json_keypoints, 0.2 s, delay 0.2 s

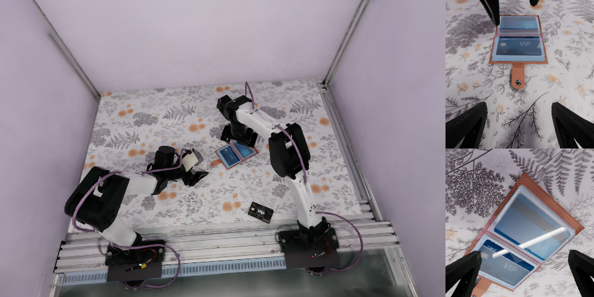R 390 -99 51, 2 -9 -100, -39 -92 7, 92. L 300 65 41, 37 -75 -55, -89 -46 1, 70. Camera -119 -12 912, 50 -1 -87, -7 -100 -2
{"right": {"points": [387.8, -88.7, 170.1, 412.2, -48.2, 46.4, 368.0, -150.7, 54.7]}, "left": {"points": [255.5, 154.8, 107.5, 260.1, 44.8, 41.9, 340.4, 85.8, 40.5]}}

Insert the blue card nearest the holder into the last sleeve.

{"right": {"points": [392.5, -108.9, 173.5, 373.2, -58.5, 52.3, 410.4, -165.4, 54.8]}, "left": {"points": [255.5, 154.8, 107.4, 260.1, 44.9, 41.8, 340.1, 85.8, 40.4]}}
